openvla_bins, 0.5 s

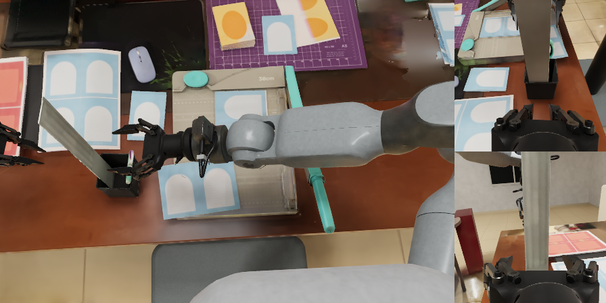R -244 0 899, -96 8 28, 3 -93 35, 84. L -412 11 931, 64 27 72, -5 95 -31, 28. Camera 1088, 0 -31 -95

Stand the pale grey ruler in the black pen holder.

150 125 118 128 128 128 241 128 128 128 128 128 128 78
